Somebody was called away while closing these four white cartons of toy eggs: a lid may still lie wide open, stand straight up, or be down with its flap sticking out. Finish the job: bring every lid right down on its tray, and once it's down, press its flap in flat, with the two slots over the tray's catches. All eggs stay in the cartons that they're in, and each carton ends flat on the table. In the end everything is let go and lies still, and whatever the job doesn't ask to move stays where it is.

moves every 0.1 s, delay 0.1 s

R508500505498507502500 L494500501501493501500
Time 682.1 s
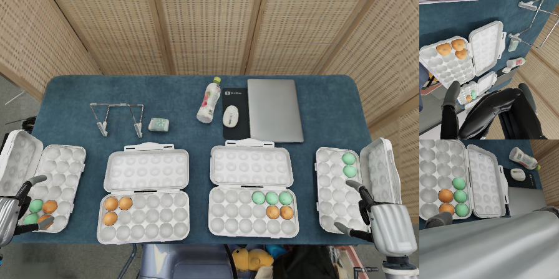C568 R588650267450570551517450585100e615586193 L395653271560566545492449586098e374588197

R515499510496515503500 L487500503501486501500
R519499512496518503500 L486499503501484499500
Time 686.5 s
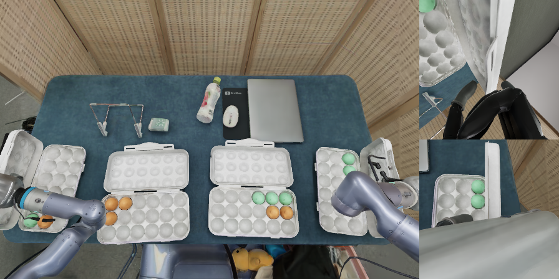C568 R634661283516586548599490487041e604597231 L353663289455559567423436505037e406637220

R499501501500499500485e499494504 L500500500500500500484
R499499501500500500483 L500499500500500500478e497496504
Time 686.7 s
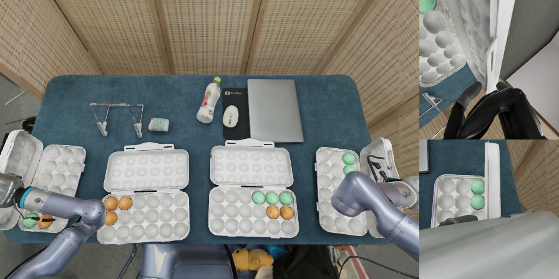C568 R634661283516586548599490487025e604596231 L353663289455559567423436505021e406637220

R498500501500500500488 L500499500500500500484e496495504
R494500501500500500490 L509499500500500494500
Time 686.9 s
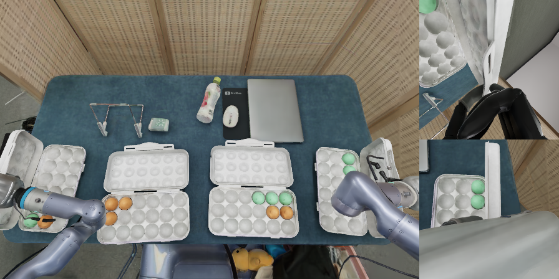C568 R634661283515586548599490487010e604596232 L353663289455559567423436505002e405637220

R489501501 L518499499500500488500
R480505503 L522501499500500483500
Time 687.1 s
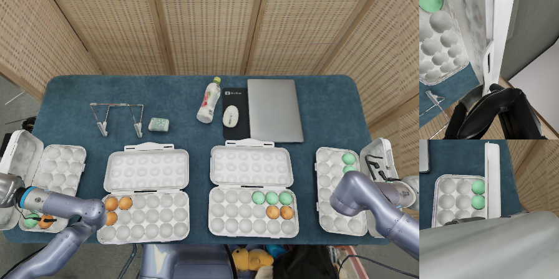C568 R633661283516586548599490487001e603596232 L355664289459563566420441506001e404636220

R474508504 L522503498500500482500
R469512504500499499506 L522506498500500482500
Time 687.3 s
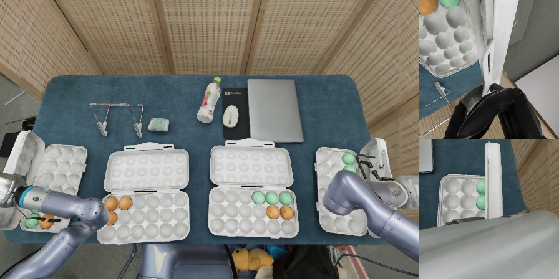C568 R629662284516586548599490487001e601598235 L360664288467568566413451506001e403636219

R468515504499499498506e478512521 L521509498500500482500
R480510503499499499506e484503516 L513507499500500488500
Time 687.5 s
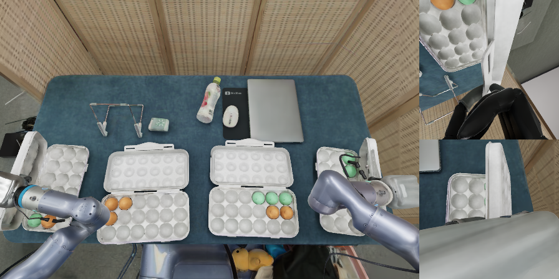C568 R622665285516586549598489487001e597601238 L364665288476571566407463506001e402635219

R483510502498497499508 L513509498499500488500
R480514502498495498508 L518513498498500484500
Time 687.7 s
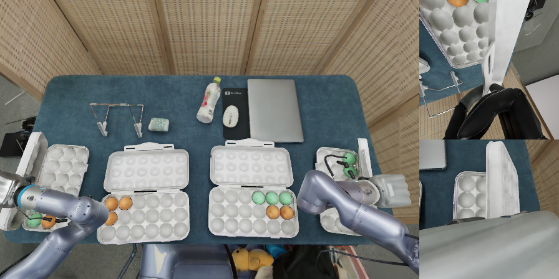C568 R618667285516586548599488488002e594602241 L367666288482573566405471506001e402635219

R480517503496490497521 L516514498496506491518
R488513502494486495519 L512512497494513500518
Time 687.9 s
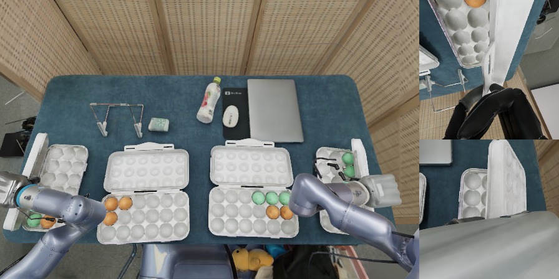C568 R614670286515587547599486493008e592604242 L370669288490575565402480508003e402635218

R490514503494484495526e495499504 L509515498493516504528
R490517505494484496520e494500505 L507516500493517504522
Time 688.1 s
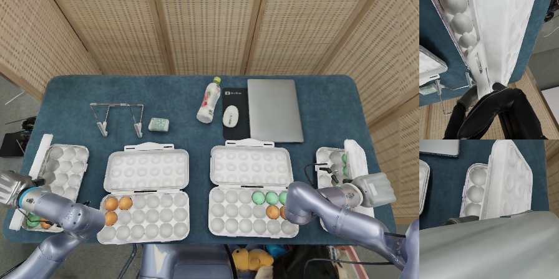C568 R612673286514588545598483504023e590605243 L372671288495578563404479518016e400635215

R491520506493484496526 L509522501492517504529
R490521508494485495520 L510525502492517505522
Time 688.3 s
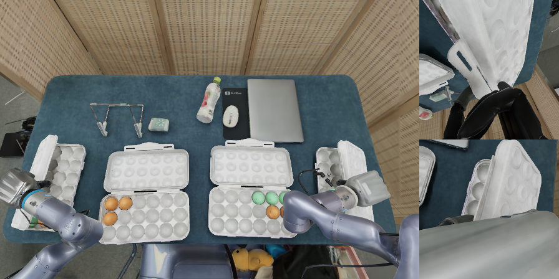C568 R610677287511590542597480516039e589606243 L373674288500580560408477531033e398635211

R490522509494486496526 L511528503493516504529
R491520508495487497520 L509527502494513504522
